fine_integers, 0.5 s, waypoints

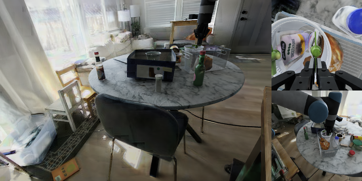R 524 -339 171, 3 7 -100, -33 -94 -7, 3. Camera 277 586 334, 58 -66 -49, -77 -63 -7
52401,-33876,17061,-30266,5129,-235,262

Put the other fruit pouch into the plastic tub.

52438,-33819,17000,-30299,5138,-188,4393
